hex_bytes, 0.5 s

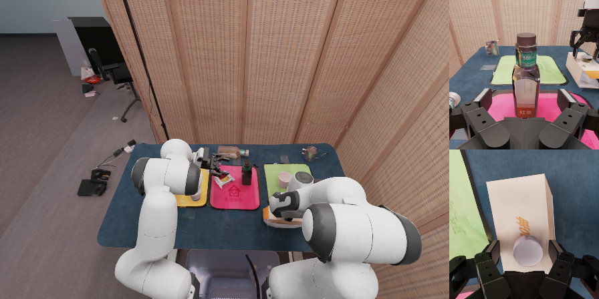R 298 1044 453, 0 100 -1, -21 -1 -98, 65. L -2 981 699, 96 28 -3, -3 0 -100, 85. Camera 1133, -2 76 64, 100 2 0

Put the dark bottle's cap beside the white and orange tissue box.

7FF80568B8008008003C0802801804800800800000
